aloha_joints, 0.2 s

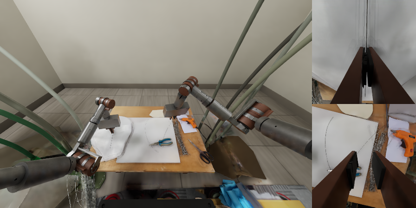R joints -25 79 46 -76 39 102 40, 682 -113 174, 33 8 -94, 22 -98 0, 22. L joints -125 -96 97 -82 -1 117 -31, 667 330 43, 0 -1 -100, 16 -99 1, 2. Torso joints 0. Base. Camera 152 2 699, 79 0 -61, 0 -100 0
[-2.189, -1.677, 1.690, -1.426, -0.020, 2.034, -0.541, 0.03, -0.437, 1.380, 0.799, -1.321, 0.678, 1.778, 0.697, 0.31, 0.000, 0.000, 0.000, 0.000]

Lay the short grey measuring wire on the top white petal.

[-2.184, -1.677, 1.690, -1.419, -0.019, 2.021, -0.541, 0.00, -0.437, 1.380, 0.799, -1.321, 0.678, 1.778, 0.697, 0.28, 0.000, 0.000, 0.000, 0.000]
